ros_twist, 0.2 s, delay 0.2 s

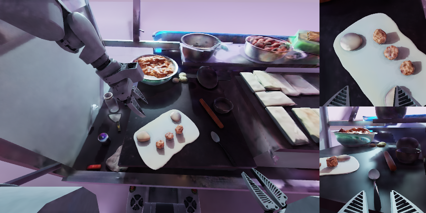R 153 -326 57, 92 33 -22, 34 -94 0, 35. L 385 108 166, 0 -43 -90, -100 0 0, 65. Base. Head 0 50. Camera 52 23 580, 64 2 -77, 3 -100 0

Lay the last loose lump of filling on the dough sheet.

finished: true
